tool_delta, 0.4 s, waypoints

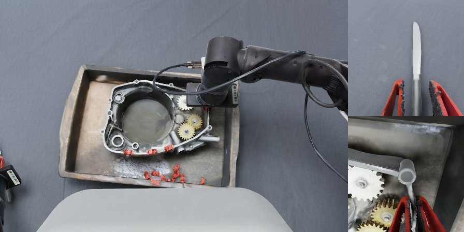R 107 791 297, 0 100 0, 100 0 1, 5. L -380 847 176, -30 61 73, 93 0 38, 29. Camera 885, 4 94 33, 100 -4 0

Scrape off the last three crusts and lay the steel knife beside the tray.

R500500500500500502495 L476501516499499500501
